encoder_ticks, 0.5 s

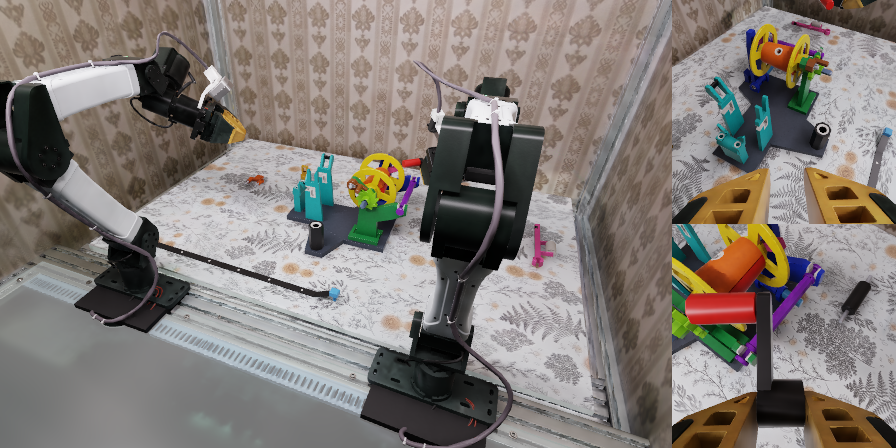R joints 2 72 63 -43 -25 -28, 326 -222 214, 53 43 -73, 63 -78 -1, 22. L joints 5 62 60 -51 56 46, 256 191 269, 41 -79 -46, -87 -48 6, 19. Camera -405 -304 598, 76 31 -58, 38 -92 0
2073,2867,2763,1558,1765,1731,22,2099,2757,2725,1463,2683,2568,19

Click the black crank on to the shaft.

2207,2775,2651,1759,1707,1786,0,2186,2773,2819,1264,2705,2675,17
